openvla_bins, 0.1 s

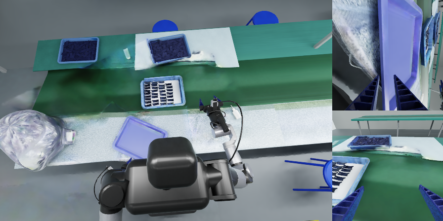R 300 -91 1204, -21 -81 55, 98 -22 5, 103. L -252 352 1167, 16 -56 81, 24 -78 -58, 30. Camera 1273, -1 -31 -95

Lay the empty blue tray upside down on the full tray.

128 128 128 128 128 128 255 129 125 132 128 128 127 77
